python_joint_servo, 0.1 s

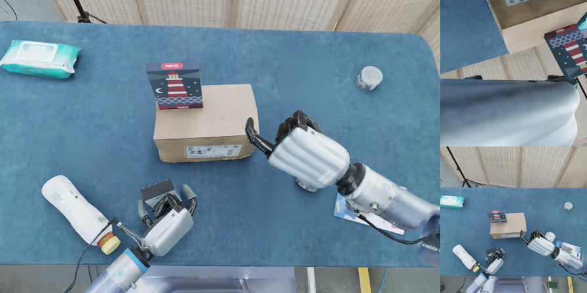R joints 70 -82 -42 -87 -83 116 -62, 393 -112 275, 77 22 -60, -3 95 32, 96, tips -16 79 127, -23 163 129, -26 82 77, -42 82 68, -57 81 56. L joints 10 -117 -26 -76 154 42 86, 312 108 63, 76 30 -57, 37 -93 0, 89, tips 9 77 130, 23 154 139, 34 77 102, 40 80 69, 56 80 59. Camera 148 7 758, 38 -3 -92, 2 -100 4
right.servo_j([1.214, -1.426, -0.730, -1.527, -1.456, 2.031, -1.081])
right.gripper.move(0.096)
right.move_thumb(-0.016, 0.079, 0.127)
right.move_index(-0.023, 0.163, 0.129)
right.move_middle(-0.026, 0.082, 0.077)
right.move_ring(-0.042, 0.082, 0.068)
right.move_little(-0.057, 0.081, 0.056)
left.servo_j([0.171, -2.046, -0.453, -1.329, 2.696, 0.727, 1.500])
left.gripper.move(0.089)
left.move_thumb(0.009, 0.077, 0.130)
left.move_index(0.023, 0.154, 0.139)
left.move_middle(0.034, 0.077, 0.102)
left.move_ring(0.040, 0.080, 0.069)
left.move_little(0.056, 0.080, 0.059)

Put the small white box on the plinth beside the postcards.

right.servo_j([1.215, -1.438, -0.712, -1.589, -1.450, 2.026, -1.010])
right.gripper.move(0.100)
right.move_index(-0.023, 0.162, 0.129)
left.servo_j([0.239, -2.007, -0.420, -1.444, 2.699, 0.689, 1.541])
left.gripper.move(0.094)
left.move_thumb(0.009, 0.077, 0.129)
